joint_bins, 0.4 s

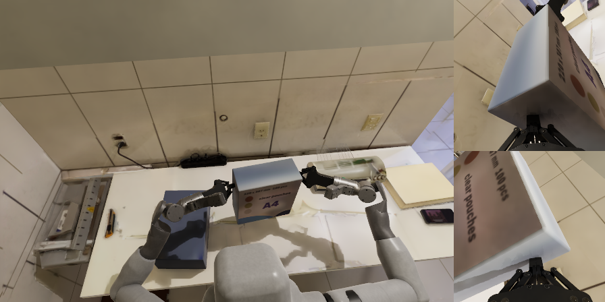R joints 16 66 -2 -92 32 -32 53, 468 -254 345, 48 88 -5, 49 -22 85, 0. L joints -39 42 23 -122 -19 28 -45, 438 9 346, 45 -87 -19, -73 -24 -64, 0. Camera -71 56 1129, 66 -4 -75, -9 -100 -3

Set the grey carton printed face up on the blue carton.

135 128 124 120 129 137 127 0 134 137 114 121 119 131 125 0
